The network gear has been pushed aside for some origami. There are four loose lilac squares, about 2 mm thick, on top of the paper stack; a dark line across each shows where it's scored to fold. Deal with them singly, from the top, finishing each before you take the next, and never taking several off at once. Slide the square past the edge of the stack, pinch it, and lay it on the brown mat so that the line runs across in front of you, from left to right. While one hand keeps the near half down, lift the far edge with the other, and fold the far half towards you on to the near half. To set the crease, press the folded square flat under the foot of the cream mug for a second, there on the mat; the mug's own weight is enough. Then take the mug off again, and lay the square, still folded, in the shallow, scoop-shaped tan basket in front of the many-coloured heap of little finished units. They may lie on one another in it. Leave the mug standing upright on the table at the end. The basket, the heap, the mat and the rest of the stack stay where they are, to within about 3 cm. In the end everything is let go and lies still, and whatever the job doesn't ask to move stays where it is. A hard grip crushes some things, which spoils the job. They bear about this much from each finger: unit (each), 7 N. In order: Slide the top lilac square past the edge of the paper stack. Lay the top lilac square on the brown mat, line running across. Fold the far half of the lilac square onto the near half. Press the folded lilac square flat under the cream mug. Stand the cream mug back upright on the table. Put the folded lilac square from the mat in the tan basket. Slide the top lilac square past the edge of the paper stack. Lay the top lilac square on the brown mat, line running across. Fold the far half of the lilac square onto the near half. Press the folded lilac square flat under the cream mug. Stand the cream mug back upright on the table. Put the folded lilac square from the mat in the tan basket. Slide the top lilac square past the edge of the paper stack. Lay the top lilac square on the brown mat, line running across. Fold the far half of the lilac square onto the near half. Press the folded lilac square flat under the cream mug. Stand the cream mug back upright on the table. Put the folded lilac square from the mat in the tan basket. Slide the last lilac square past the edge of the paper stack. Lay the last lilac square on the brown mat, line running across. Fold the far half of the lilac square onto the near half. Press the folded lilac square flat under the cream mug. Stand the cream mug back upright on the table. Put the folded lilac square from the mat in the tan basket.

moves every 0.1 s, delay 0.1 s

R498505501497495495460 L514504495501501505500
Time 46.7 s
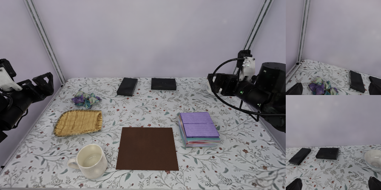C540 R571577367479518596596520517088 L408571357500496600595469499088

R497511501493490490460 L528508490502503510500
R497510501493490490460 L527507490503503510500
R495508502493489489460 L527503489505502512500
R492503502495487489460 L525498489508500513500
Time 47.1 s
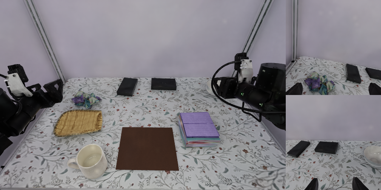C540 R572582367475526593597515521035 L417576355506498600597476493088

R492503502495486488473 L532499487509500514500
R494504502494486488492 L538501485509502516500
R493506502493485487500 L535499485509500516500
R493506501493485487500 L533497485510499515500
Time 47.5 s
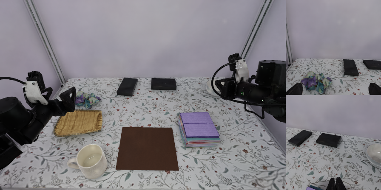C540 R570585367469535588595507531000 L429580351513497599599492487088

R493507501493485487500 L533496485510499515500
R493508500493485487500 L533498485510500515500
R493508500493485487500 L533498485510500514500
R494508500493485487500 L533498485510500514500
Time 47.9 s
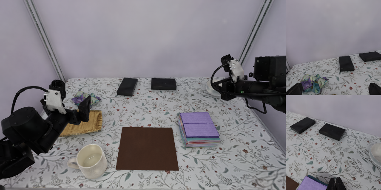C540 R569588368463545581591499542000 L443583347519495598598511481088

R495508499493485487500 L534498485510501513500
R495508499492485487500 L535497485509501513500
R495508498492485488500 L536494485509501512500
R495509498492485488500 L539491486510502511500
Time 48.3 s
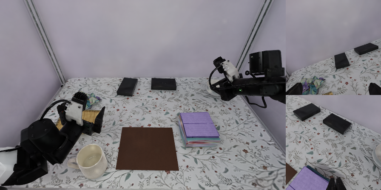C540 R568592368460556572584491554000 L455590342525496597593530477088

R495510497492485488500 L541488486510502510500
R496510497492485488500 L541489487509502510500
R496509498492485488500 L541490486509502511500
R495509497492485488500 L541492486508502511500
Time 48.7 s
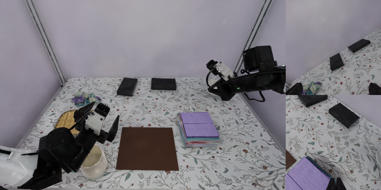C540 R567595369459566563576486564000 L468593337531495595585546474088

R494510497491485488500 L542495486508503512500
R494510495491485488500 L543497485507503512500
R495511495491485488500 L543498485507503512500
R494511494491485487500 L544499485507503512500
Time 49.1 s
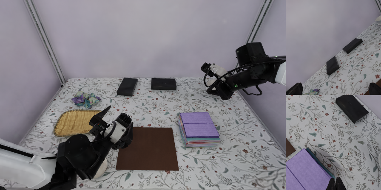C540 R567599370460575553566484574000 L482595333537496593575560473088

R493511494491484487500 L544501485507504513500
R493512494491485487500 L544502486506504513500
R495512494490485487500 L544504485506504514500
R496513493490485486500 L545507485506504516500
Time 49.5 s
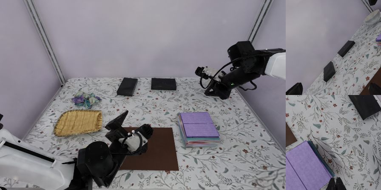C540 R566602370463583542554483583000 L495598329542497591564571472088

R496512494490485486500 L545510484505504517500
R495512493490485486500 L545513484505504518500
R496512492490485486500 L545513484505504518500
R496512491489486486500 L544514484505504518500
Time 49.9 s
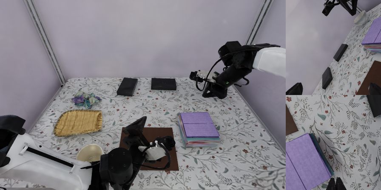C540 R565606371469590531541483590000 L508602325547501588551581472088

R497512491489486486500 L544515484505504519500
R497512491489486486500 L544515484505504519500
R498512490489485486500 L544515483505504519500
R498512490489485486500 L544516483505504519500
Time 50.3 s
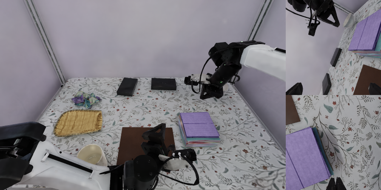C540 R564609371477595521528486595000 L522607321551506586535590473088

R499511490488485486500 L543517483505504519500
R499510489489486487500 L540516484505504518500
R500508488490489489500 L529512488504503514500
R501507487491491490500 L525510489504503513500
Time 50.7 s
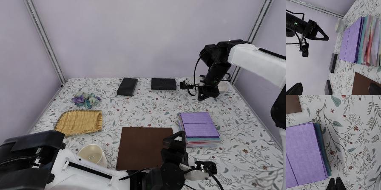C540 R563613372486598513515489598000 L535612317554511584519595475088

R500504488492492491500 L522507490503503511500
R499503491493492492500 L523505490503503509500
R499504490493493493500 L521504490503503508500
R500504490493493494500 L518504490502503507500
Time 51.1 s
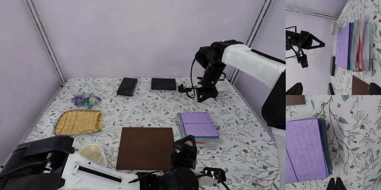C540 R563615372492599508508493599000 L540615315554515583508597477088

R500503490493494495500 L516503492502502506500
R499502491494495495500 L515501492501502505500
R499501491494495495500 L514500492501502504500
R498502490494495495500 L514500492501502503500
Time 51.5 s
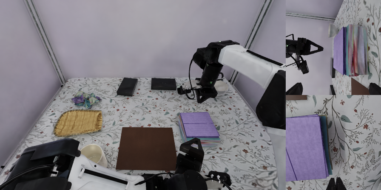C540 R563616372496600505504495600000 L544617314554517582502598478088

R498501491494495496500 L513500492501502503500
R499501491495496496500 L511499494501502502500
R499500491495497497500 L508498494
R499500490496497498500 L507496495
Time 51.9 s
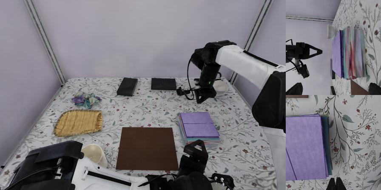C540 R563616372498600504502496600000 L546619313554518582499598479088

R499499491496497498500 L507495495
R498500491496497498500 L507495495
R499500492496498498500 L507495495
R499500494 L506495496
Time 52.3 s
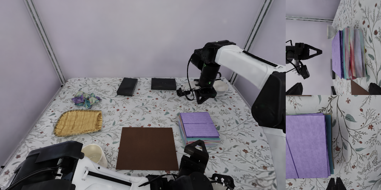C540 R563616370499600502500498600000 L546618313554518582498598479088

R500500497 L504497497
L502499498
hold
hold
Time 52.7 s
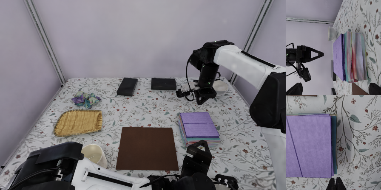C540 R562616369500600499499501600000 L548617312555518581499598479088

hold
hold
hold
hold
R498510502 L498501504500500500473
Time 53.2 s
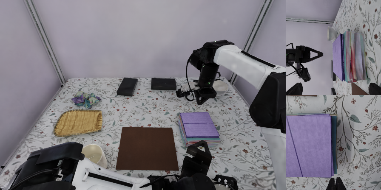C540 R562616369500600499499501600000 L548618312555518581498598479088

R497518503501501501500 L496502507500500500473
R496521504 L495503509500500500483
R496522503 L494504511
R495517504502502501500 L492505511
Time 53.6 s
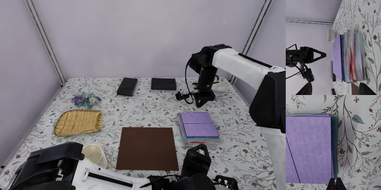C540 R562620369500600498499502600000 L548618312556519581498598479062

R495516503 L491505513
R496514502 L491503515500500499500
R496510502 L492500514
R497509500 L492498514
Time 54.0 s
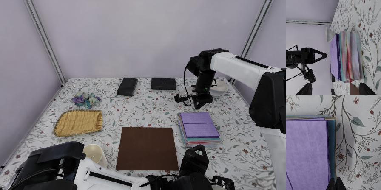C540 R561624370500600499499501600000 L547621313557520580495598479062

R498509499 L492497514500499497500
R498509497 L492496515500499497500
R498508498 L491495516500499496500
R498505498 L492494514500499496500
